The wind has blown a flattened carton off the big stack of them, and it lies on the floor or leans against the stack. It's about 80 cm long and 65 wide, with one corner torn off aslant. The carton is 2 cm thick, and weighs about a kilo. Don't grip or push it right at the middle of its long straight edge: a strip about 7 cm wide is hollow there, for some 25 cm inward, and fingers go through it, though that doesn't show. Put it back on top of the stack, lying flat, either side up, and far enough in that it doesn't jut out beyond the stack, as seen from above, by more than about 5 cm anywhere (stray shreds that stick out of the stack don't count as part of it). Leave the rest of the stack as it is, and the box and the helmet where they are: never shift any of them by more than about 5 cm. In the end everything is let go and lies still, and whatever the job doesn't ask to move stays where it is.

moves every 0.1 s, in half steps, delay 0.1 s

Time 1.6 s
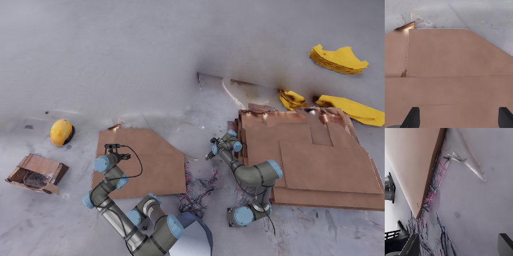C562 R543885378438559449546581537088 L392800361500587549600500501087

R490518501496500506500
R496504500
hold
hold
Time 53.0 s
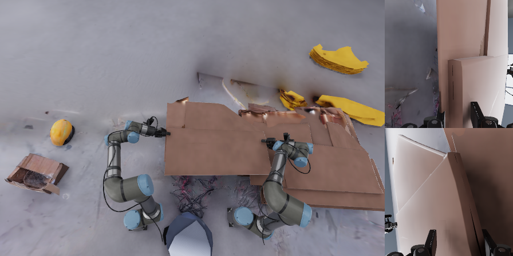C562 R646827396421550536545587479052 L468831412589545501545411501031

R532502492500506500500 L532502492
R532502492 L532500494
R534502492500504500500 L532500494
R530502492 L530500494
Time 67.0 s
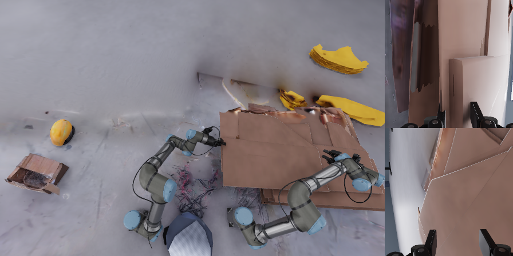C562 R741805367452550572528587458052 L575840396587549496548413498030

R492492498 L506502500
R494492498 L504504500
R494492498 L504504500
R494494498 L504502500
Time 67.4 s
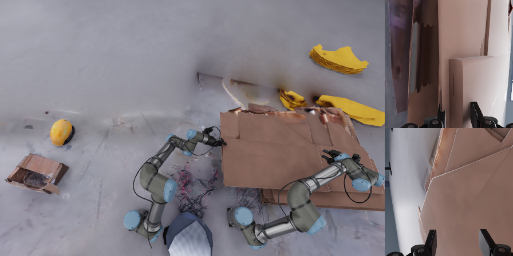C562 R740805367452550572528587458052 L576840396587549496548413498030

R494494498 L504502500
R494494498 L504502500
R494492498 L504502500
R494492498 L504502500
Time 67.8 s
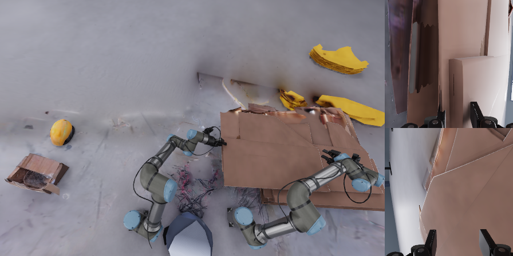C562 R739804367452550572528587458052 L577840396587549496549413498030

R496492498 L504502500
R494494498 L504502500
R494494498 L504502500
R494494498 L504502500
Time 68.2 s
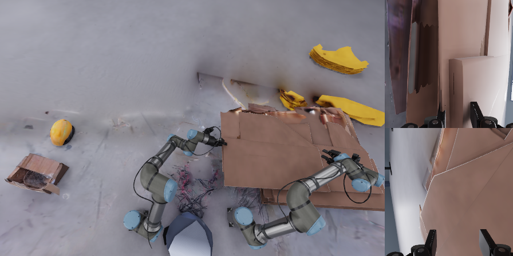C562 R739803367452550572528587458052 L577840396587549496548413498030

R496492498 L504502500
R496494498
R498496498
hold
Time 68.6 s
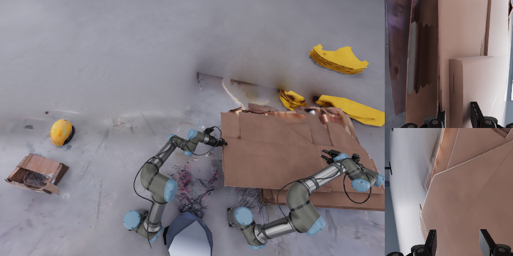C562 R738803366452550572528587458052 L578840396587549496548413498030

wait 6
L512500499
L524500501
L532502500
L532502500
L532502500
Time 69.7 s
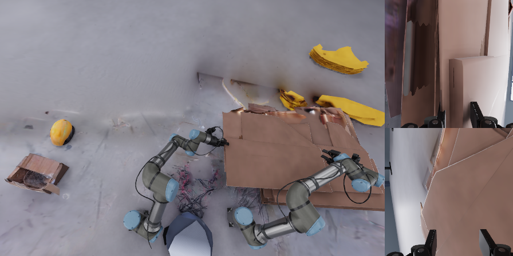C562 R738803366452550572528587458052 L582840396587548496548412498030

L532500500
L528500500
L528500500
L528500500
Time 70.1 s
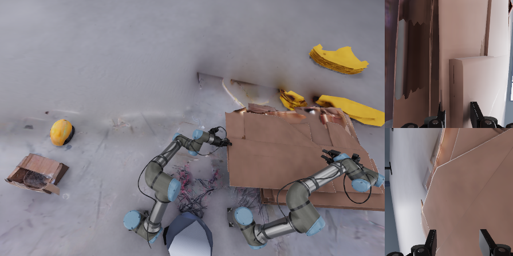C562 R738803366452550572528587458052 L588840396587548496548412498030

L532502500
L532502500
L532502502
L530500502
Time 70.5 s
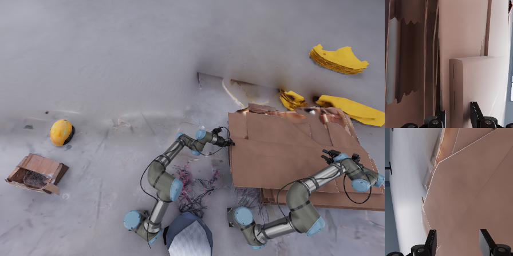C562 R738803366452550572528587458052 L594840396587548496548412498030

L532500500
L528502498
L528502500
L528502500
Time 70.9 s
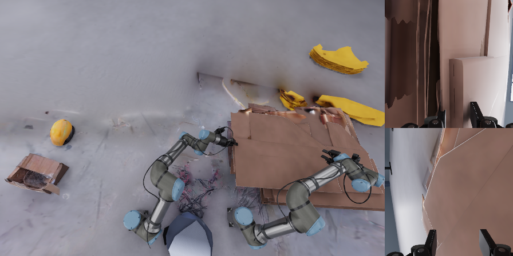C562 R738803366452550572528587458052 L599840396587548496548412498030

L532502500
L532502500
L530502500
L526502501
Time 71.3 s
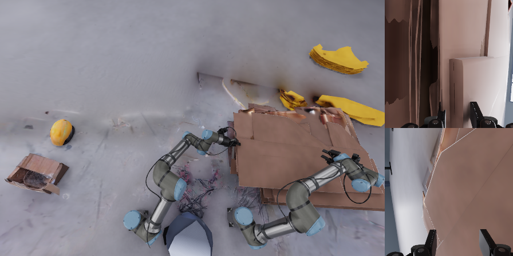C562 R738803366452550572528587458052 L605840396587548496548412498030

L522502501
L520502501
L514502501
L514502499
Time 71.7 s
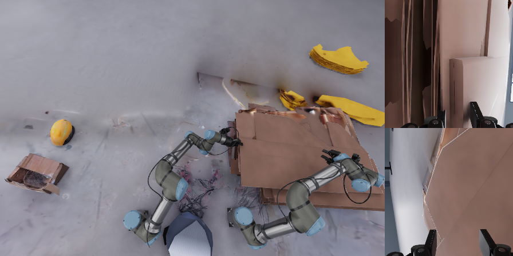C562 R738803366452550572528587458052 L609840396587548496548412498030

L514502501
L516502501
L512502501
L512502499
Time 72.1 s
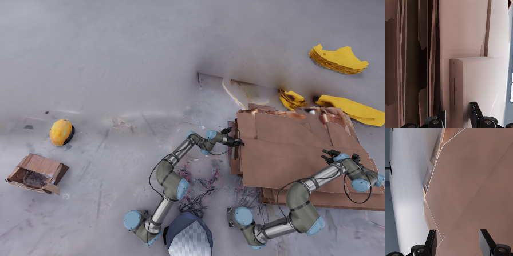C562 R738803366452550572528587458052 L612840396587548496548412498030

L510502499
L510502499
L508502502
L508502502
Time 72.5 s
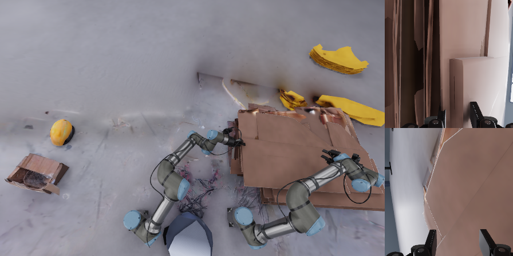C562 R738803366452550572528587458052 L614840395587548496548412498030

L506502502
L506502500
L506502500
L506502500
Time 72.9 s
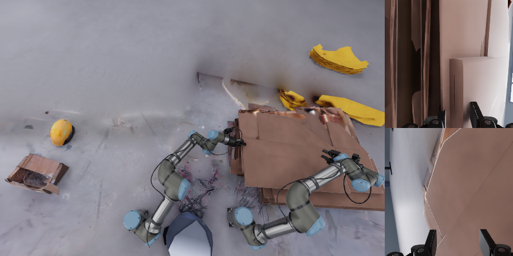C562 R738803366452550572528587458052 L615840395587548496548412498030

L504502502
L504502502
L506502502
L506502500
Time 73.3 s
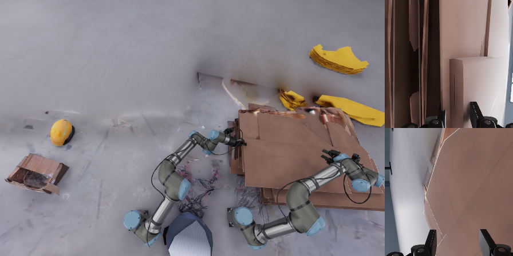C562 R738803366452550572528587458052 L616840396587548496548412498030

L506502500
L504502500
L504502502
L504502502
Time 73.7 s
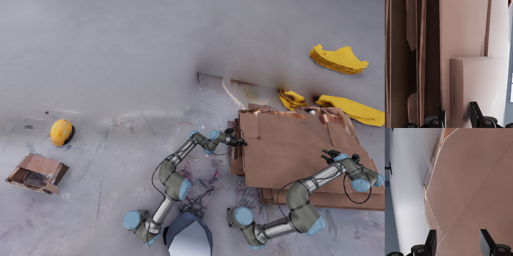C562 R738803366452550572528587458052 L617840395587548496548412498030

hold
hold
hold
hold
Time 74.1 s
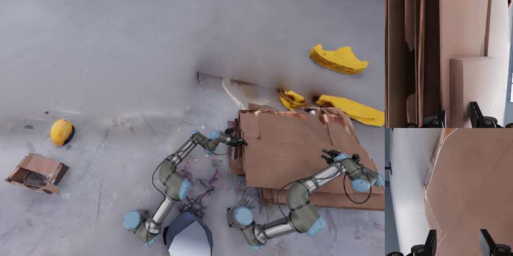C562 R738803366452550572528587458052 L618840396587548496548412498030

hold
L508500500
L516500499
L520500499
L518500499
L516500497
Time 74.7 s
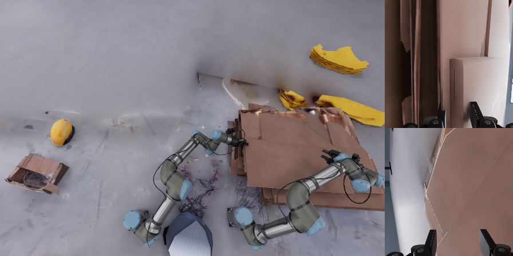C562 R738803366452550572528587458052 L621841396587549496549413498030

L516500497
L514500497
L512500499
L508500500
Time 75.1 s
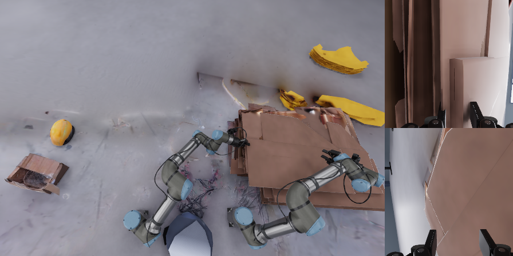C562 R738803366452550572528587458052 L623841395587549496549413498030

L508500500
L508500500
L510500497
L508500498
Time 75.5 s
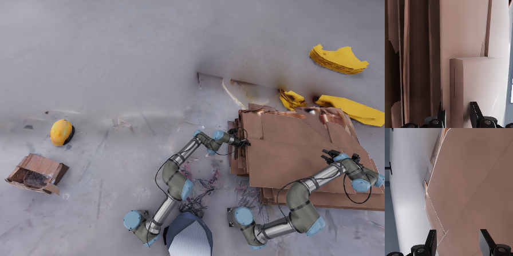C562 R738803366452550572528587458052 L625841395587549496548413498030

L508498498
L506498500
L506500500
L506500500
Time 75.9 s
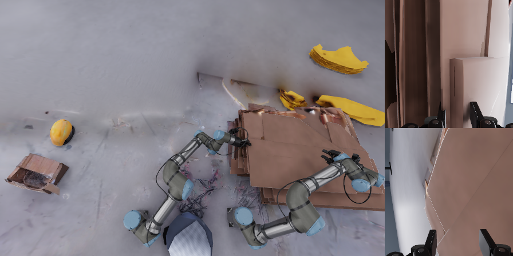C562 R738803366452550572528587458052 L626840395587549496549413498030

L506500500
L506500498
L506500498
L506500498
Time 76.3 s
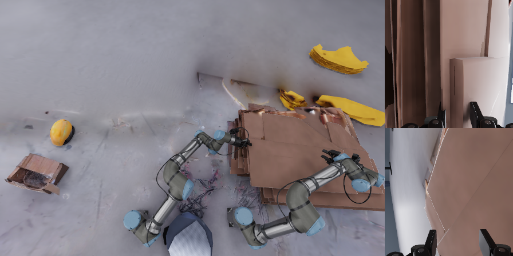C562 R738803366452550572528587458052 L627840395587549496549413498030

L506500500
L506500500
L506500500
L504500498
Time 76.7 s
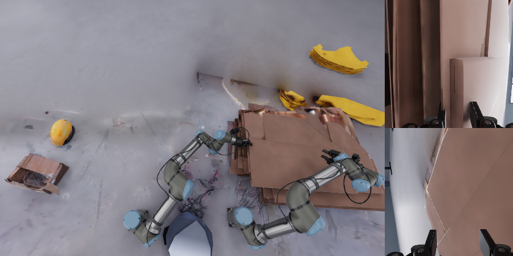C562 R738803366452550572528587458052 L628840395587549496548413498030

hold
hold
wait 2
L502502498500500500514
L502502500500500500513
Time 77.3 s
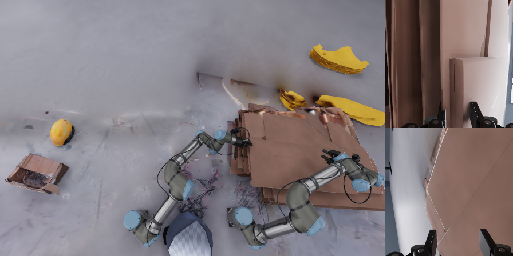C562 R738803366452550572528587458052 L628840395587549496548413498030

L500500500500500500513
L498504500498500500508
L498508502
L498508502
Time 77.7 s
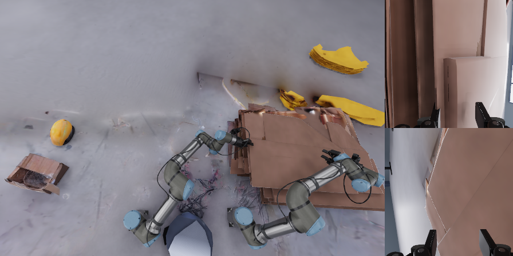C562 R738803366452550572528587458052 L628839395588548496548412497042

L498508502
L498508502
L498508502
L498508502
L498508502
L490510503500500504500
L480514503500500508500
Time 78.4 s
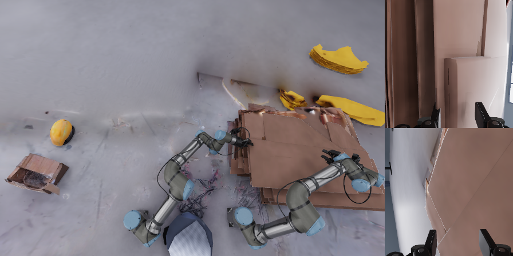C562 R738803366452550572528587458052 L628839395588548496548412498041

L474522503499500512500
L476528505499498514500
L474510505500500508500
L470498504
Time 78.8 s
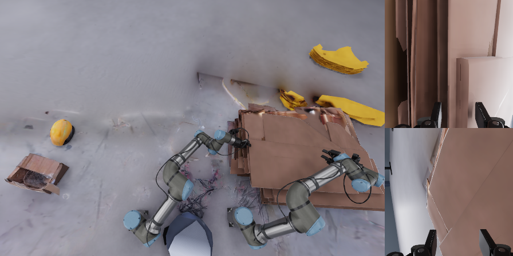C562 R738803366452550572528587458052 L624844395584554496554416498042

L466494504502500502500
L466492504
L468488504502500502514
L468484504500500500514
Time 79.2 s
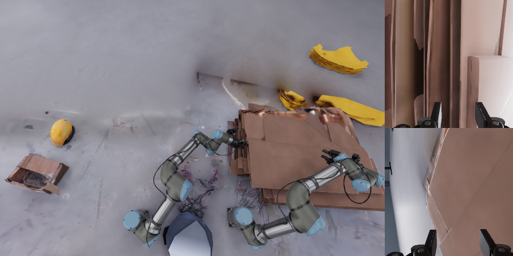C562 R738803366452550572528587458052 L619845395583556496556417498042

L468480502500500500514
L466482504
L468482504
L468482504
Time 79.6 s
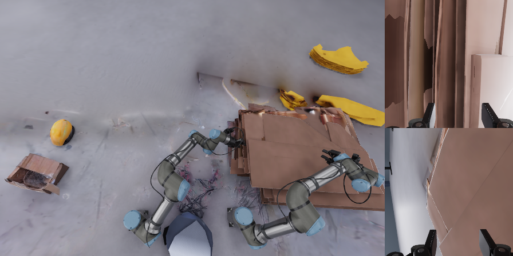C562 R738803366452550572528587458052 L613843395582556496556417498056

L470480504
L472482504
L474480503
L472478502
